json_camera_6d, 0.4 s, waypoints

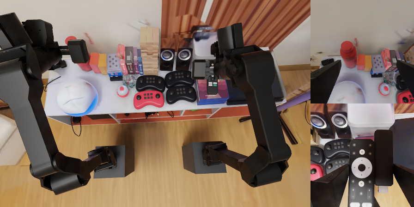R 218 -117 594, 10 -16 98, 100 3 -9, 58. L -286 -181 522, -1 -55 84, 100 -2 0, 85. Camera 810, -1 -31 -95
{"right": {"position": [0.218, -0.117, 0.594], "rotation": [0.013, -0.986, -0.165, 0.995, 0.029, -0.093], "gripper": 0.058}, "left": {"position": [-0.286, -0.181, 0.522], "rotation": [-0.021, -0.836, -0.548, 1.000, -0.022, -0.005], "gripper": 0.085}}

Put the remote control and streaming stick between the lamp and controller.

{"right": {"position": [0.090, -0.140, 0.648], "rotation": [-0.463, -0.876, -0.136, 0.876, -0.475, 0.082], "gripper": 0.016}, "left": {"position": [-0.286, -0.181, 0.522], "rotation": [-0.021, -0.837, -0.547, 1.000, -0.022, -0.004], "gripper": 0.085}}
